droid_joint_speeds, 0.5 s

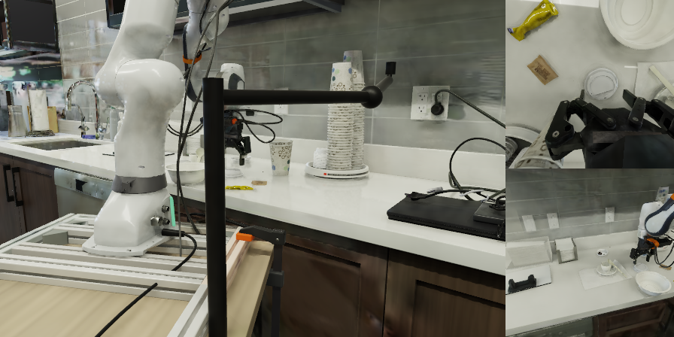R joints -31 14 20 -134 -9 147 22, 508 -91 43, 0 1 -100, 42 91 1, 84. Camera -797 -399 283, 97 17 -19, 18 -98 0

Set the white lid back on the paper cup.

[0.02, 0.06, -0.02, -0.01, -0.05, 0.06, 0.04, 0.00]
